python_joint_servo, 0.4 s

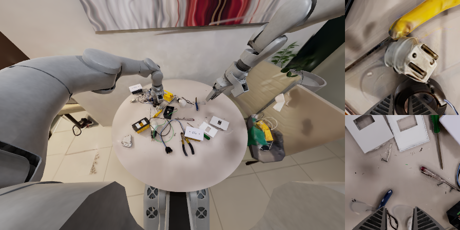R joints 92 -48 -154 -108 -52 44 6, 518 -214 210, 25 22 -94, -46 88 8, 33. L joints -37 12 125 -42 13 -30 -48, 681 155 20, 26 10 -96, -34 94 0, 17. Base. Head 0 51. Camera 46 25 625, 63 0 -78, 0 -100 -1
right.servo_j([1.597, -0.841, -2.680, -1.878, -0.900, 0.776, 0.100])
right.gripper.move(0.033)
left.servo_j([-0.646, 0.205, 2.179, -0.728, 0.221, -0.524, -0.830])
left.gripper.move(0.017)
base.move(0.000, 0.000, 0.000)
head.move(0.000, 0.891)

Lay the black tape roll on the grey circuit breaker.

right.gripper.move(0.035)
left.servo_j([-0.707, 0.226, 2.163, -0.802, 0.179, -0.510, -0.900])
left.gripper.move(0.000)
